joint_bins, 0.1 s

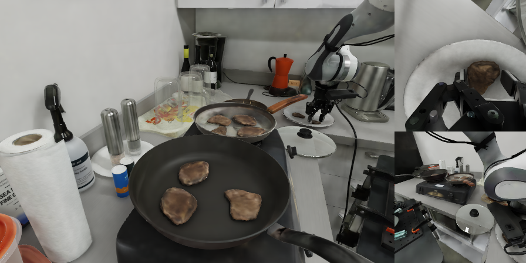R joints -32 42 -14 -107 18 149 -21, 444 -447 24, 0 0 -100, 59 81 0, 58. Camera 257 649 481, 56 -68 -48, -77 -64 1

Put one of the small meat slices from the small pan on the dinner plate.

128 126 127 127 127 127 128 167
